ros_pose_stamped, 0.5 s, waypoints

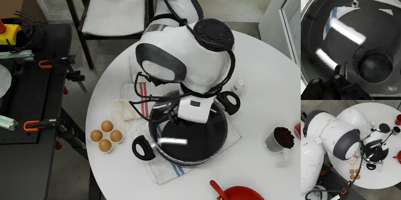R 565 -98 154, 0 1 -100, 90 44 0, 73. Camera 451 -351 765, 0 46 -89, 100 -6 -2
pose: {position: {x: 0.5655, y: -0.0983, z: 0.1542}, orientation: {x: -0.527, y: -0.850, z: -0.002, w: 0.004}}
gripper: {position: 0.0727}

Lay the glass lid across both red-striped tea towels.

pose: {position: {x: 0.5684, y: -0.1005, z: 0.1480}, orientation: {x: -0.522, y: -0.853, z: 0.004, w: 0.005}}
gripper: {position: 0.0107}
